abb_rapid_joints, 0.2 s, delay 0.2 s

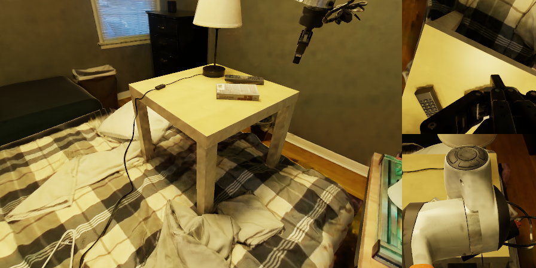R joints -2 -20 -5 -131 -4 118 -19, 473 -71 164, 11 -3 -99, -21 98 -6, 0. Camera 276 764 372, 49 -66 -56, -80 -60 1
MoveAbsJ [-2.2,-20.5,-4.8,-131.1,-3.9,118.3,-18.5], vmax, fine, tool0;
g_MoveTo 0.0;

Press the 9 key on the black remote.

MoveAbsJ [-4.3,6.1,-10.8,-106.9,2.5,118.3,-39.3], vmax, fine, tool0;
g_MoveTo 0.4;
